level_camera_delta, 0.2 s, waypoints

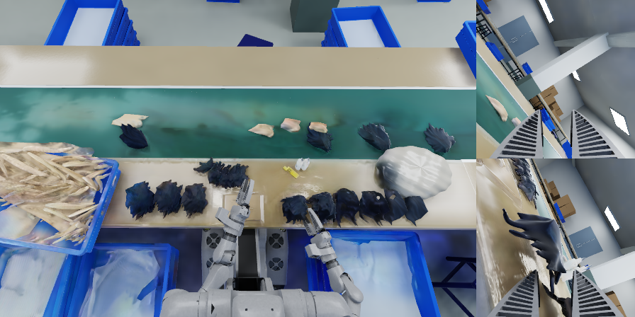R 353 1309 332, -32 10 94, 37 -91 22, 50. L 56 1139 431, 33 -18 93, 44 -84 -32, 43. Camera 1360, 1 90 44, 100 -1 0

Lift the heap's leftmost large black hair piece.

R496499524500501500499 L500500500500500500501
